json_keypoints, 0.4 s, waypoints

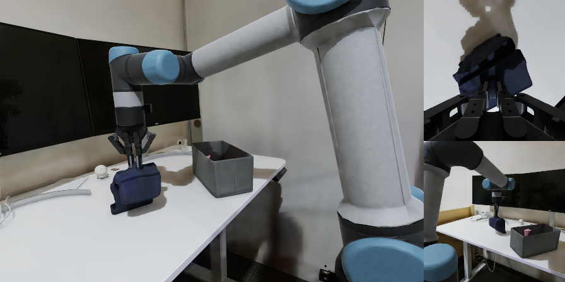R 587 138 166, -1 1 -100, -80 -60 0, 10. Camera 47 555 366, 54 -81 -22, -84 -55 -3
{"arm": {"points": [588.5, 137.0, 286.3, 599.3, 146.5, 166.2, 575.5, 128.9, 166.3]}}

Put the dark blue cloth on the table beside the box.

{"arm": {"points": [523.1, 162.4, 223.1, 530.1, 169.2, 103.1, 514.2, 157.1, 103.2]}}
